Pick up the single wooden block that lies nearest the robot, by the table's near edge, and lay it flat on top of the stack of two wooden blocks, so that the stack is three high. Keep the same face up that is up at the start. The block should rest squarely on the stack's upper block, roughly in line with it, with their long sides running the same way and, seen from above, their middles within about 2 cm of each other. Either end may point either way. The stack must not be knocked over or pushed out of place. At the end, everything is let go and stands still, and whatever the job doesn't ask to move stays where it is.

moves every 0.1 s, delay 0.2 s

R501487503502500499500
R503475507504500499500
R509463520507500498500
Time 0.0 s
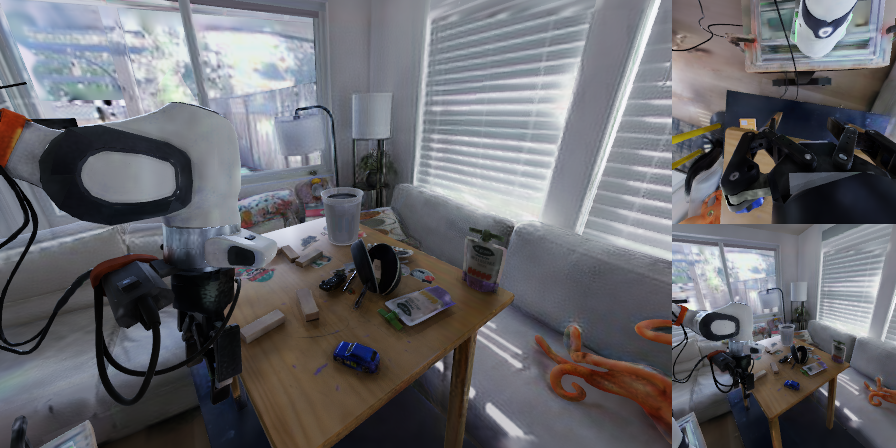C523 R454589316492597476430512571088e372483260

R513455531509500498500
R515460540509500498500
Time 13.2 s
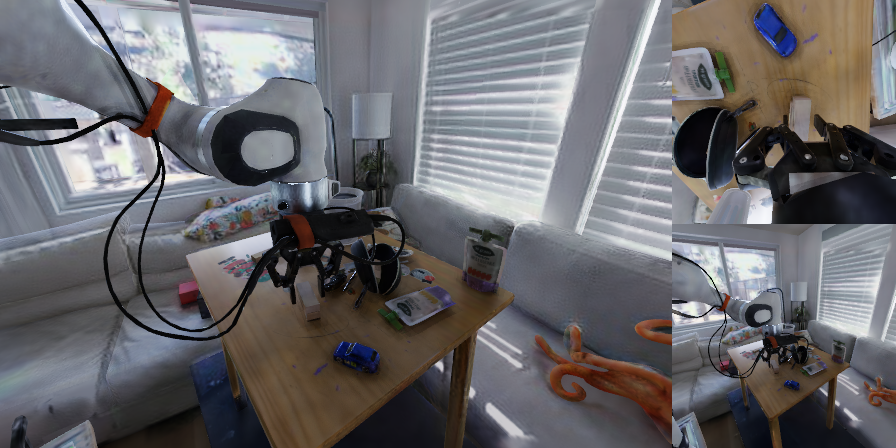C523 R485583356500600500406500466050e402476279

R498498499
R498499498
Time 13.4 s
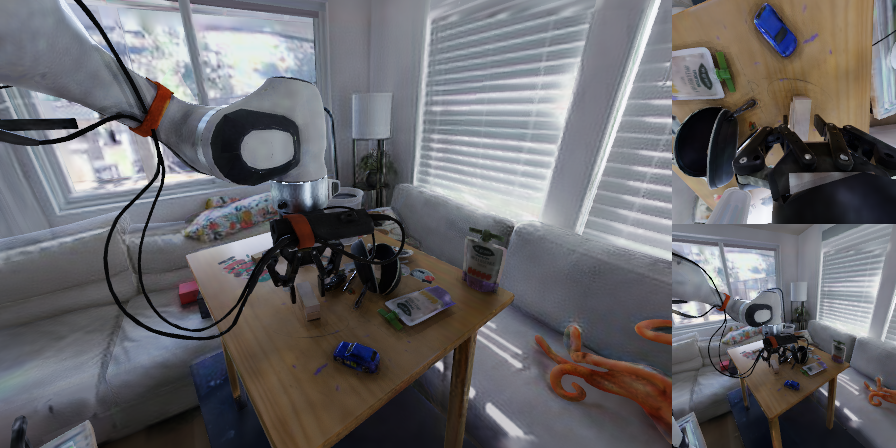C523 R485582356500600500406500466050e402476279

R498495498500500500515
R498491498499500500515
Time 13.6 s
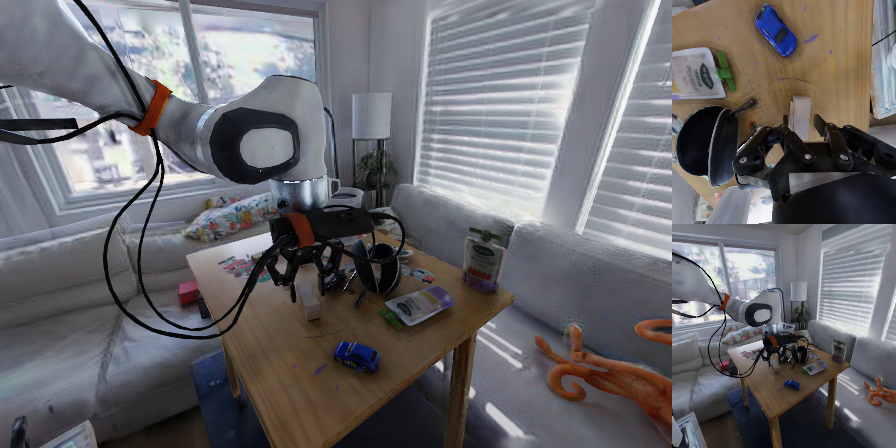C523 R485582356500600501406500466052e402476279

R497477498499500501535
R498464498499500501525
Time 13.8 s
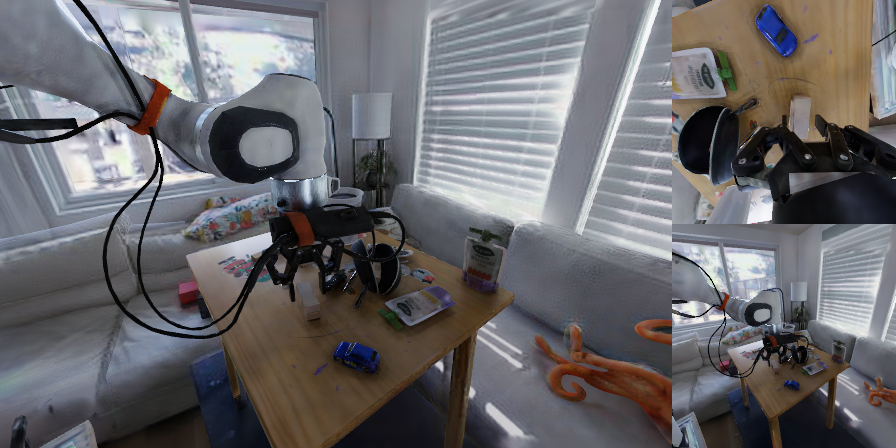C523 R485581356500600501406500466064e401476278

R499450499499500500523
R499443500499499500515
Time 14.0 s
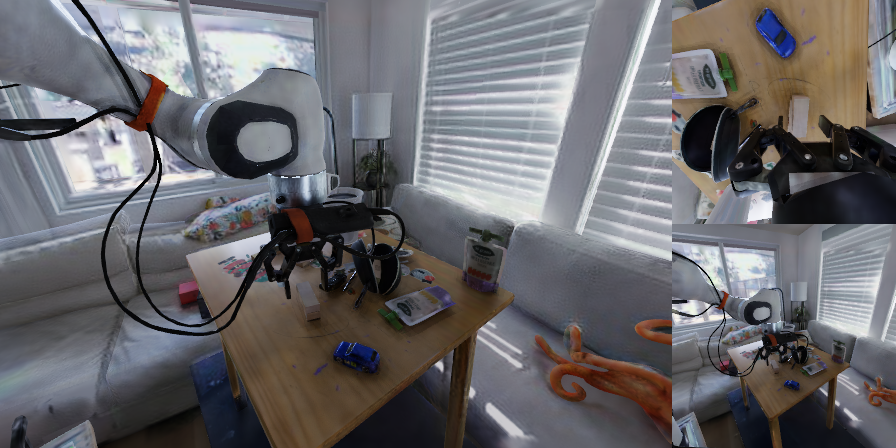C523 R485578356500600501406500466074e400476277

R498457500499499500505
R499475501
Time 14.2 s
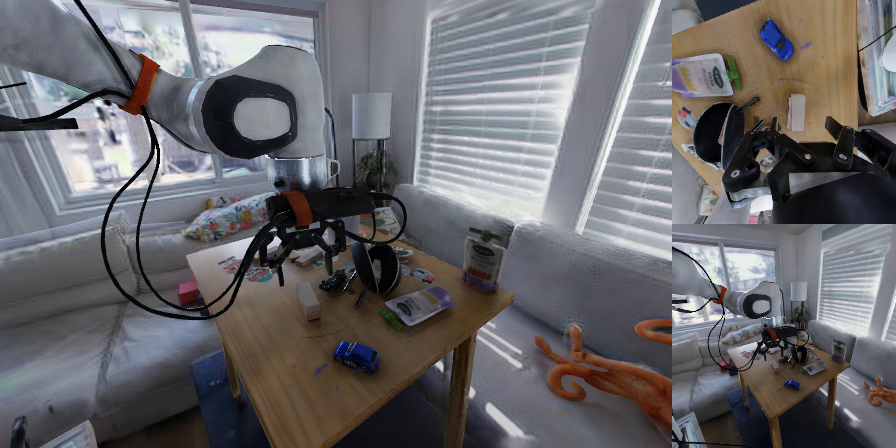C523 R485570356500600501406500466088e399476275

R499492501
hold
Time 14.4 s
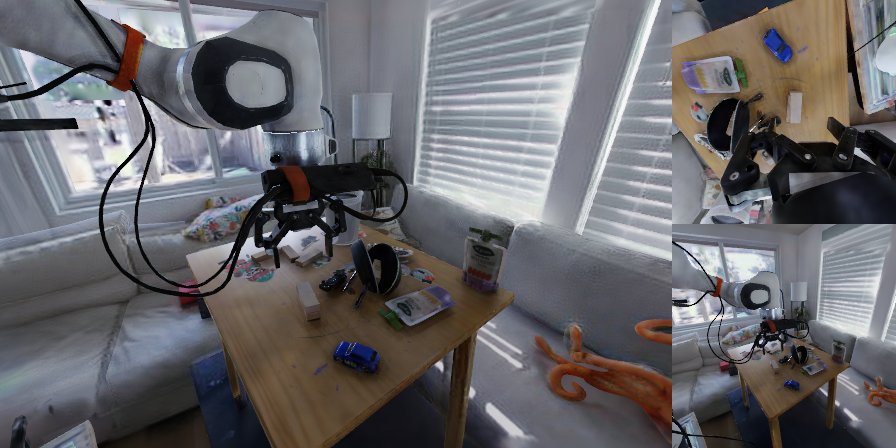C523 R484563356501600502406501466088e397476273

R499503501
R500503501
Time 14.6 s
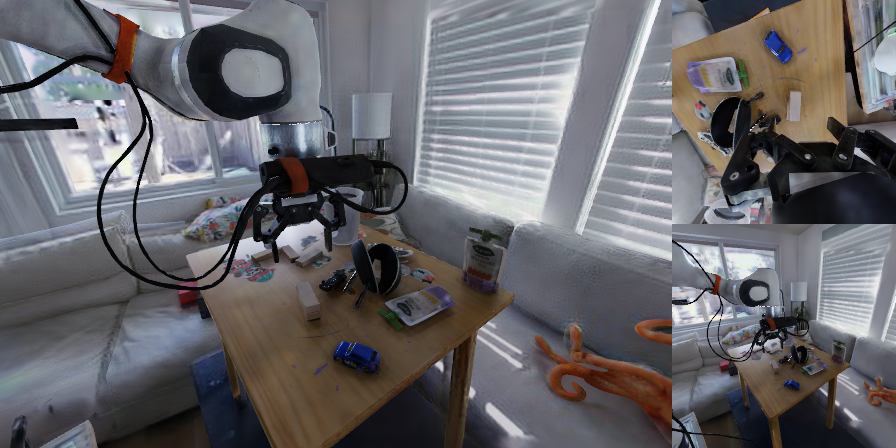C523 R484563356500600502406501466088e397476273

R501502502
R502501502
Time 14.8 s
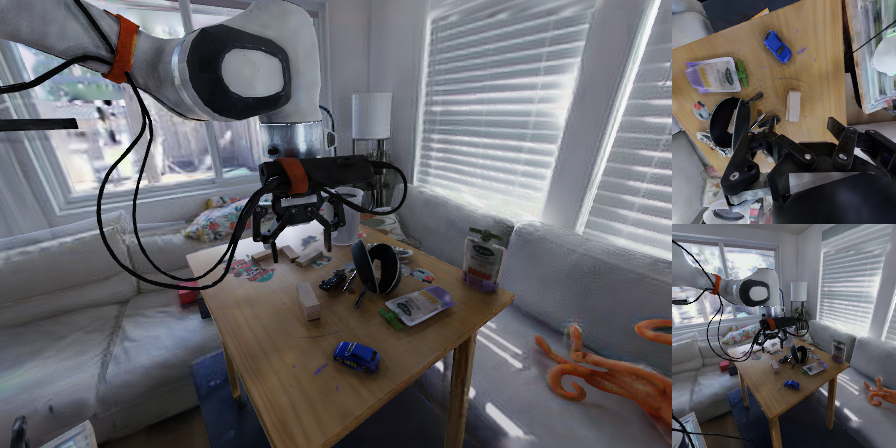C523 R484563355500600502406501465088e397476273

R502500501
R502499501
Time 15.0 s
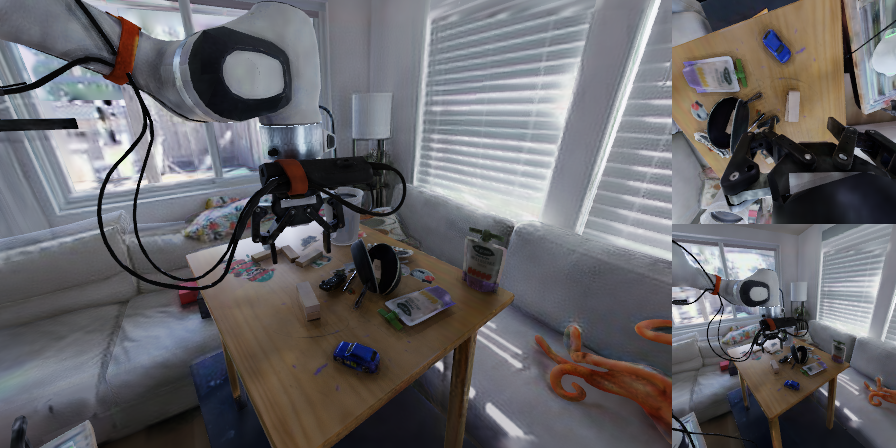C523 R484564356500600501406500465088e398476274

hold
hold
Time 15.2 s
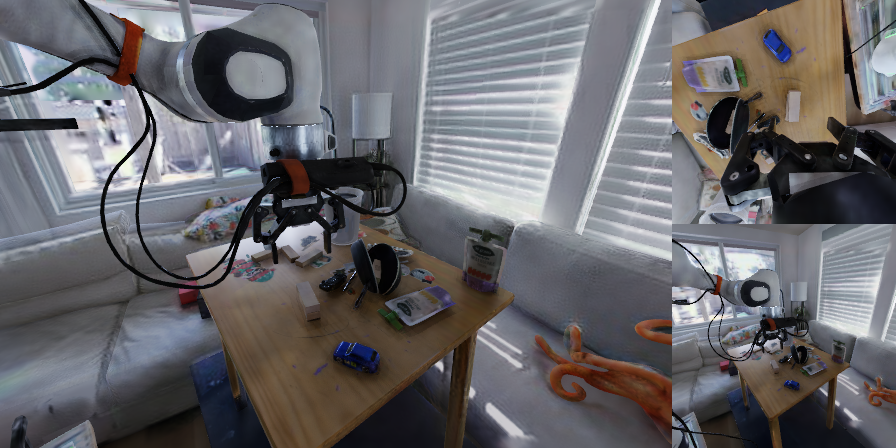C523 R484564356499600500406500465088e398476275

hold
hold
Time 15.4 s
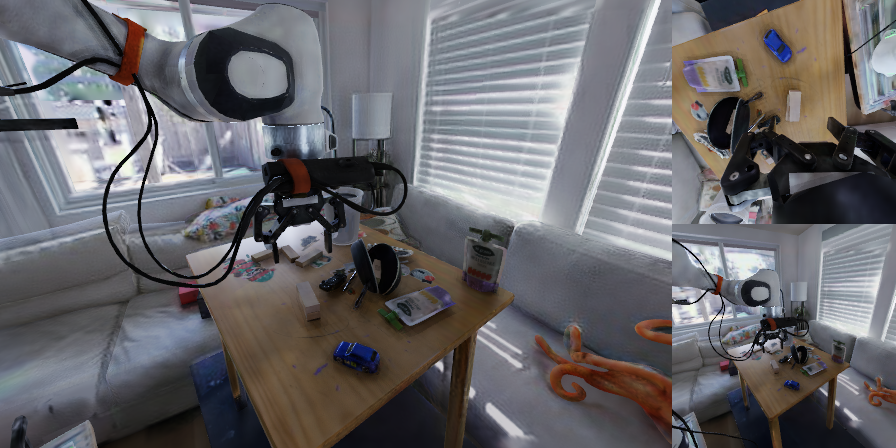C523 R484563356499600500406500465088e398476275

hold
hold
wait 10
